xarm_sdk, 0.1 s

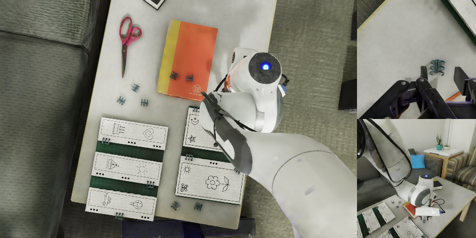R 638 -97 39, -1 0 -100, -61 79 0, 42. Camera 506 109 965, 5 -5 -100, 0 -100 5
arm.set_servo_cartesian([637.7, -97.1, 39.1, 179.9, -0.4, -142.3])
arm.set_gripper_position(405)

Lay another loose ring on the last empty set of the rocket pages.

arm.set_servo_cartesian([640.7, -97.4, 32.9, 179.8, -0.4, -140.8])
arm.set_gripper_position(404)
